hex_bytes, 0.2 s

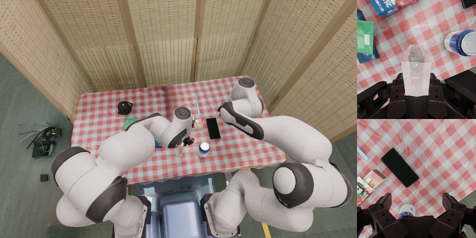R 293 968 541, 0 100 1, 84 1 -55, 85. L 26 1016 414, 1 100 0, 95 -1 -31, 31. Camera 1202, 1 87 49, 100 -1 0

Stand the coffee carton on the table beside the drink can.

8008008008008008000018098898F6800800800FFA
